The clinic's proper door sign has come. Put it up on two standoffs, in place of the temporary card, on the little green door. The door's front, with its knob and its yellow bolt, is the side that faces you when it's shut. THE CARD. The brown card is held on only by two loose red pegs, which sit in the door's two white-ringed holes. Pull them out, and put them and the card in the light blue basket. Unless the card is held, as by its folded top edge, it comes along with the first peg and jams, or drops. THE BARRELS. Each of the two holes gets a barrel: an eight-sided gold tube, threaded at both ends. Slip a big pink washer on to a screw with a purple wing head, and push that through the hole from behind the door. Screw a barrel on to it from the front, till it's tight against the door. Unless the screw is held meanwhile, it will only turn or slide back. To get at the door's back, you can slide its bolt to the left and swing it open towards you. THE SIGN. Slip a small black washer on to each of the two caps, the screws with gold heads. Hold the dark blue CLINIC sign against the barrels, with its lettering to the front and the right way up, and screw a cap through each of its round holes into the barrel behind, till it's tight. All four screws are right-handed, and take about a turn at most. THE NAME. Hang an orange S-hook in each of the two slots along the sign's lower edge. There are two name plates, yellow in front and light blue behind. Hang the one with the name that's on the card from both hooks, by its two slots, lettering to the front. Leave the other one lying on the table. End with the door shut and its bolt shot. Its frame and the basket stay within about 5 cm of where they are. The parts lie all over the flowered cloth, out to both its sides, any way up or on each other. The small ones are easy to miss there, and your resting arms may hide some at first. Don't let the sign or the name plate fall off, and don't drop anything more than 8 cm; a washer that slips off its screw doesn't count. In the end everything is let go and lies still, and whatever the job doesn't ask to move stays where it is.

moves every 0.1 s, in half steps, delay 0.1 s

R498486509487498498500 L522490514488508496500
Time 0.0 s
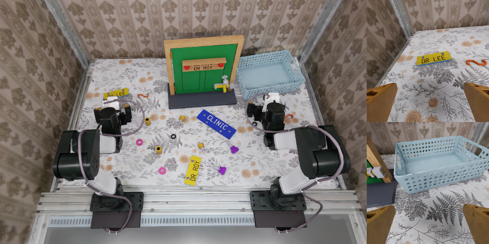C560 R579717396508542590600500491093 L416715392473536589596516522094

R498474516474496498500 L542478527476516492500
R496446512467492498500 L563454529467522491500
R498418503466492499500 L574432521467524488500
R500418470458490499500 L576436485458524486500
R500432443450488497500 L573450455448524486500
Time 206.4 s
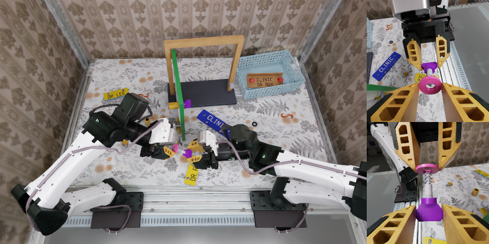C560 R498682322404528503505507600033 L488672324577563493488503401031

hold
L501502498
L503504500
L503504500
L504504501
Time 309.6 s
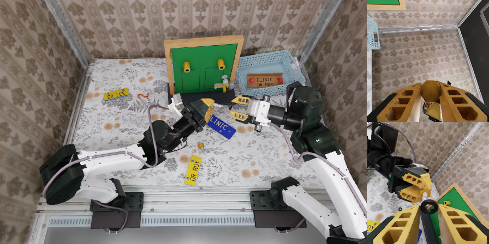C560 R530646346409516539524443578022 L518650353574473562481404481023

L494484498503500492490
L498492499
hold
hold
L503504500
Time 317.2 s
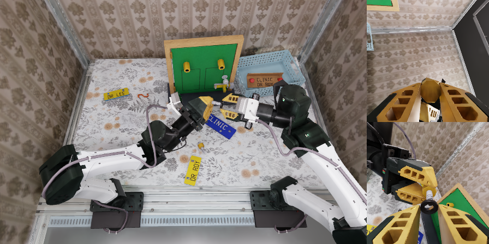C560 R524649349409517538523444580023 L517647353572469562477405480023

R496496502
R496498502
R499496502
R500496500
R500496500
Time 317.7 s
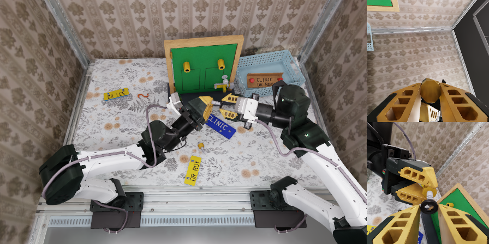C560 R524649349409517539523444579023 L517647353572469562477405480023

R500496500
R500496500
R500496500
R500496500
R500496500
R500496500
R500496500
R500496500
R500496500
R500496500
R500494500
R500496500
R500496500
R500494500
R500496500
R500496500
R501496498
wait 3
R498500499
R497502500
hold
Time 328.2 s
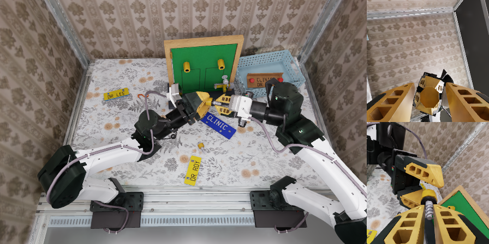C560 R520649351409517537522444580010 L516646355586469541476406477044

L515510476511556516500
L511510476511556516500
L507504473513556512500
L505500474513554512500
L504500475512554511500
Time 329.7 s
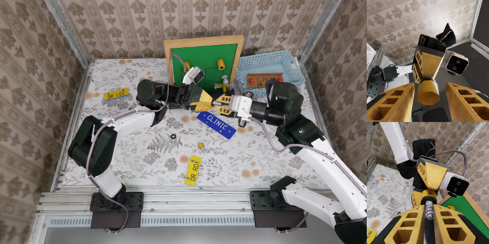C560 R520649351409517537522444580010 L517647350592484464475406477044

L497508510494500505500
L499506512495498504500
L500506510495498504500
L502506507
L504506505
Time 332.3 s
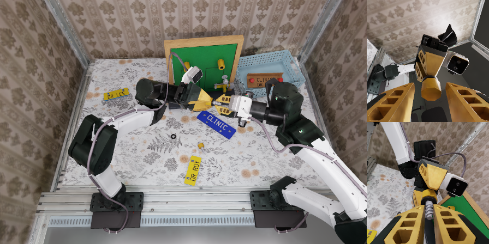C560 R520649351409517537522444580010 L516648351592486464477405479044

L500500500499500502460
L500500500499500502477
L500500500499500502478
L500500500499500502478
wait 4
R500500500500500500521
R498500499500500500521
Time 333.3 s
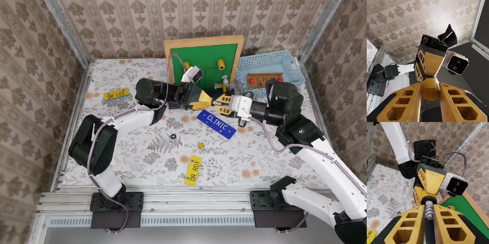C560 R520649351409517538522444580011 L516648351592486464477405479023

R500500500500500500517
L500496497
L500496497
L500496497
L500496497
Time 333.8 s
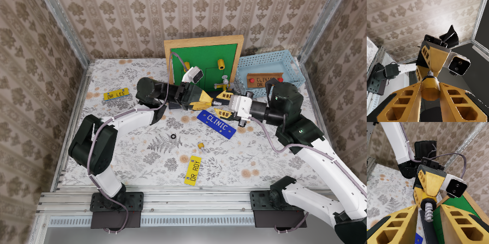C560 R520649351409517538522444580029 L517649352592487464478404480023

L500496497
L500496497
L500496497
L500496497
L500496497
L500496497
L498496499
L498496499
L498496499
L498496499
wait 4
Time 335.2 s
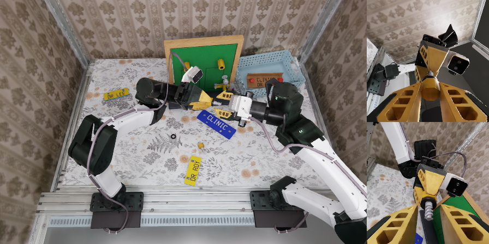C560 R520649351409517538522444580029 L516648351592486464477405479023

R525514506496504499540
R552528514491508498540
R548528509491506498531
R530542507487502498511
R507556510482498497506
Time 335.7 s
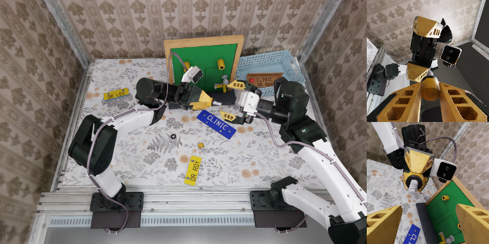C560 R527651356413519545529446579076 L516648351592486464477405478023

R505576526477500498500
R505558524481500498500
R505556526483502502500
R506558529483504502500
R507566535482508504500
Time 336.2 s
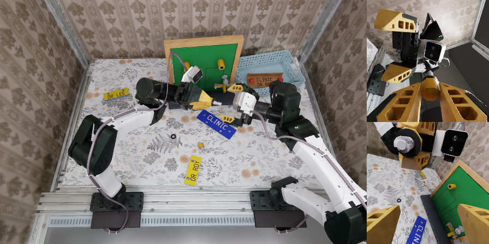C560 R529664361415526546531454583079 L516648351592486464477405479023

R503548527485504504500
R506550525485506504500
R511552528485510504500
R517572535480512503500
R513560527483510502500
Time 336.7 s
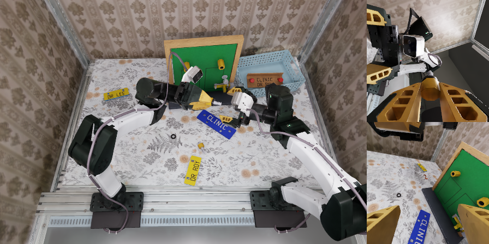C560 R530676367418531547535463586079 L516648351592486464477405479023

R515558524485512504500
R518558523485512504500
R523574527480516503500
R519560522483512502500
R518558516485514504500
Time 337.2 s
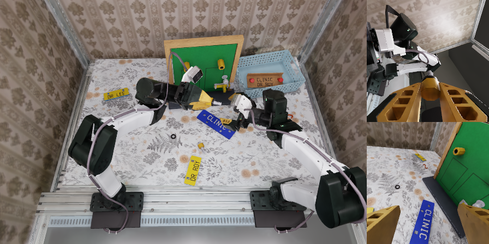C560 R534691371421537549542473587079 L516648351592486464477405479024

R520560513485514504500
R526578515480516503500
R522562511483514502500
R522558507485514504500
R525558504485514504500
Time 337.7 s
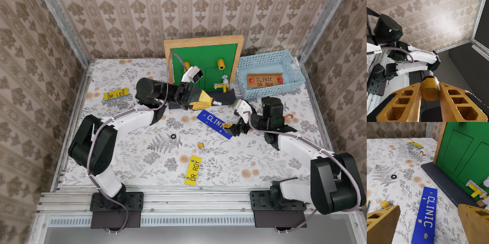C560 R538704373426543551549483585079 L516648351592486464477405479024

R529572501480516503500
R524562501483514502500
R521550496486512502500
R518538496490512503500
R519538494490512503500
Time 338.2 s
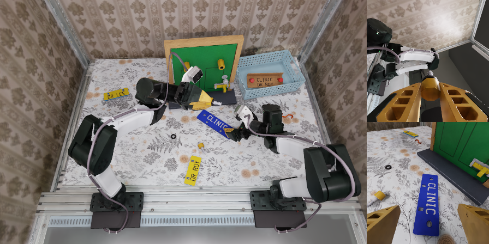C560 R542716372430548553556491582079 L516648351592486464477405479024

R516536492489510502500
R515530494490508503500
R511524496492508504500
R511524496490506503500
R509522494490506503500
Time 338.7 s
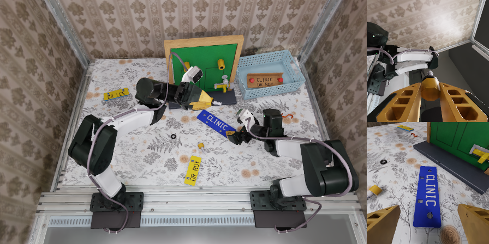C560 R545721371433550554560495580079 L516648351592486464477405479024

R509522494492506501500
R510524493492506501500
R508522493492504501500
R506514495493504502500
R504508495
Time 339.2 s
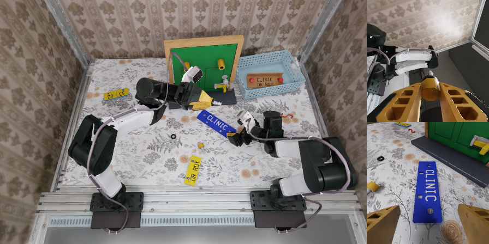C560 R546724370434552554562497578079 L516648351592486464477405479024

R504508495
R504508495
R504508495
R504508495
R501506496
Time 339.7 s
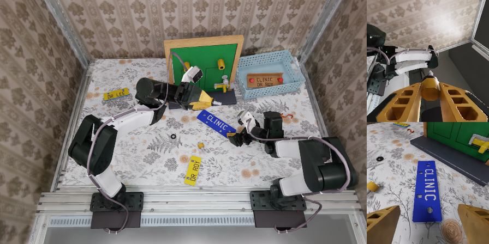C560 R546724370435552555563498577079 L516648351592486464477405479024

R500502497
hold
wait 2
R489520504
R483536510
R479544512
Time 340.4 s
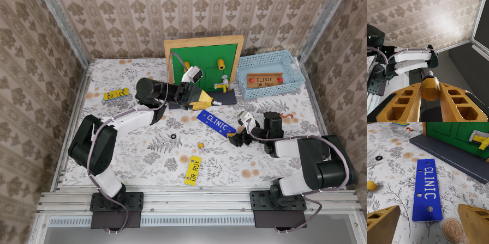C560 R546727370435553554564500577079 L516648351592486464477405479024

R482522511
R484506518512498501500
R486502519512500501500
R485510516508500499500
R485508514507500500500
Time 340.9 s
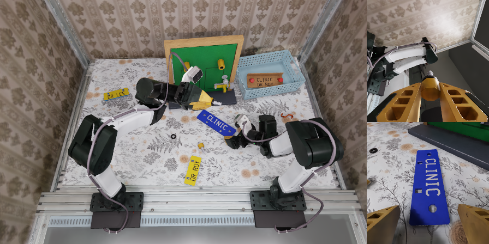C560 R544734371434554552563503577079 L516648351592486464477405479024

R486504515508500499500
R488504516508500499500
R486506515508500499500
R488506516507500500500
R489504514
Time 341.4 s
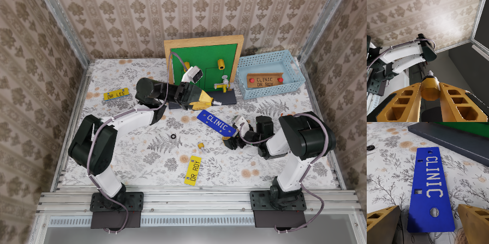C560 R543737372434553553563501578079 L516648351592486464477405479024

R493502510
R492502507
R494502505
R494502505
R494502505
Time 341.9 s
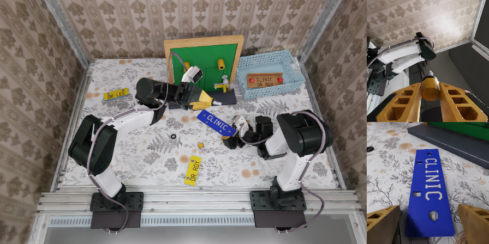C560 R542737373433552554563500578079 L516648351592486464477405479024

R495502506
R498502506
R499502504
hold
hold
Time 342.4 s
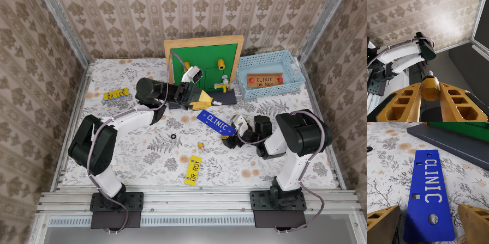C560 R542737373434552554563500577079 L516648351592486464477405479024

hold
hold
hold
R500502497498500499460
R500502497498500499460
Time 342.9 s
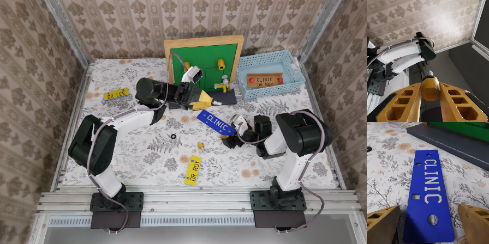C560 R541737374434552554563500577079 L516648351592486464477405479024

R501502496498500499460
R501502496498500499460
R501502496498500499460
R501502496498500499460
R501502496
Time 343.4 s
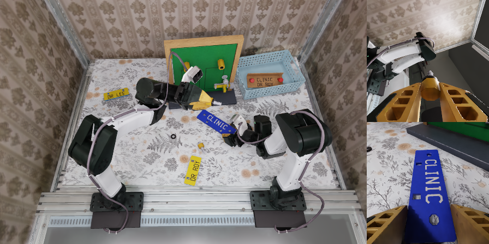C560 R541737374434552554563500577058 L516648351592486464477405479024

R501502496
hold
R501502496
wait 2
R501502498
R501502498
R501504498
hold
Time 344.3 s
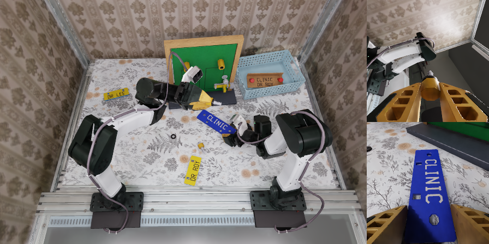C560 R541737374434552554563500577058 L516648351592486464477405479024

R499472502503498500490 L510494510492494494490
R499442504 L519488522484486488490
R497426508506496499490 L524484528481482486490
R490416527523490500490 L527486540476474482490
R483416542537482497490 L534488548472470481490
R480420550545476496490 L537494557466466479490
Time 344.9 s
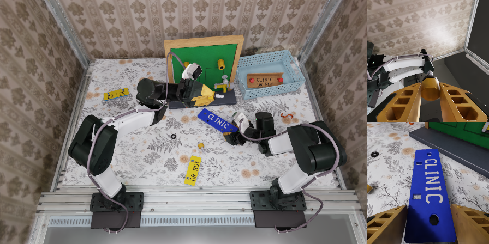C560 R542731372435555552563500578058 L518645355594477475473405484024

R478412553555472496490 L535498566463462480490
R474404555561470498490 L533510572460460483490
R473402557564470498490 L531518578458460486490
R474402558566470499490 L528526580457458488490
R476400559567470500490 L525534581457458488490
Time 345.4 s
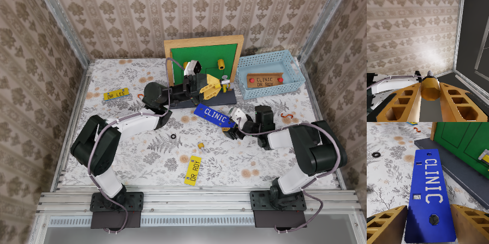C560 R539725377432551553551482584058 L523641364593463502463407494024

R477402558570470500490 L521544578458456489490
R480404557570472500490 L517548578460456490490
R481408556571472498490 L509552574460456493490
R482408554571474498490 L505554571462456494490
R483406552574474498490 L501558566464456495490
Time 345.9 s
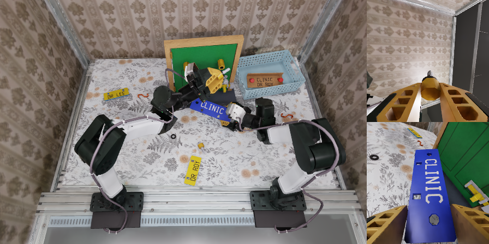C560 R537718383427542554539462584058 L525644375586460532457410502024

R485406551574474498490 L499564562465456497490
R486406549574474498490 L494570558467454498490
R487406548572474497490 L491574556468454499490
R487408545574476495490 L486576549470454500490
R487408540574476495490 L483578542472454501490
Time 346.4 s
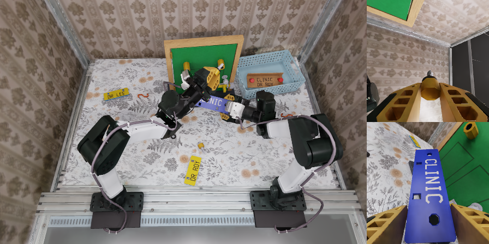C560 R535709390421531554526437573058 L523652386568467566452412506024

R487414538574476495490 L477578535470452503490
R491414536574478495490 L475580531472452504490
R492416534574478495490 L469580525474452505490
R493416532574480495490 L466582519475452506490
R493418532575480493490 L463584513476452509490
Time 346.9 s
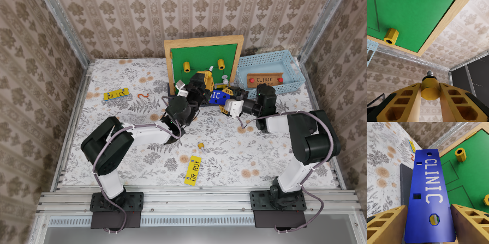C560 R533702395417521552514418556058 L517662391544479587451413504024

R493418530573480492490 L462582507477452510490
R496420529573480492490 L459580502479452512490
R497422528573482492490 L455582497479452514490
R497428530573482492490 L452580491480452517490
R499432532570484493490 L454576491481454518490
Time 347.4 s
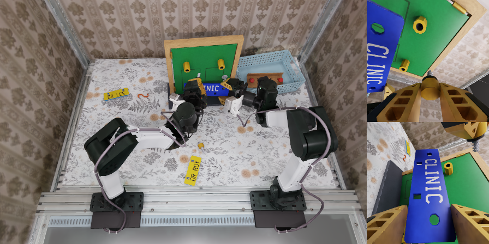C560 R531695399413512549505405531058 L508672392515492599453412500024

R500440527561486495490 L469562492485466516490
R502446531548490499490 L481552506489476514490
R501454536540492500490 L491542516492486514490
R501458538534494501490 L499538522493492512490
R504462535532494501490 L503530522494496511490
